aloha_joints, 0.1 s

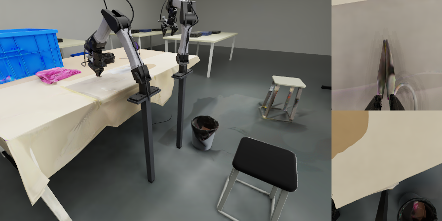R joints -37 78 89 -80 -6 -11, 234 -383 1012, 35 -14 -93, -43 -90 -3, 81. L joints -3 116 78 -27 4 5, 462 190 783, 40 -11 -91, -18 -98 4, 10. Camera -564 879 1143, 47 -73 -50, -84 -54 0
[-0.052, 2.026, 1.355, -0.479, 0.077, 0.095, 0.11, -0.651, 1.354, 1.553, -1.395, -0.099, -0.190, 0.86]

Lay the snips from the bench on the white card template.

[-0.213, 2.128, 1.588, -0.560, -0.021, -0.054, 0.03, -0.889, 1.398, 1.469, -1.322, -0.073, -0.157, 0.85]
